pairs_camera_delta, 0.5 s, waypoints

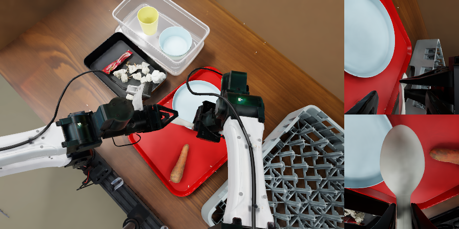R 71 33 669, -37 17 91, -21 94 -26, 16. L -7 2 639, 84 -15 52, 50 -14 -85, 46. Camera 772, 1 -27 -96

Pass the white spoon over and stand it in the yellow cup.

R: position x=+0 y=+0 z=+0 rotation rx=+0.1 ry=+0.0 rz=+0.0 grip=-4 | L: position x=+20 y=+12 z=+7 rotation rx=+1.2 ry=-0.7 rz=-2.9 grip=+1
